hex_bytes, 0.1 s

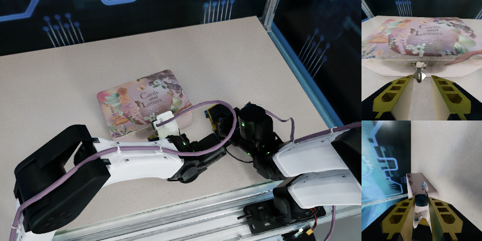R 87 622 424, -52 37 77, 24 93 -29, 23. L -57 647 368, -39 49 78, 90 1 44, 31. Camera 702, 0 84 54, 100 0 0

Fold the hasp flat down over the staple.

800800800800800800FFF81B7FF7C57F5743810B01
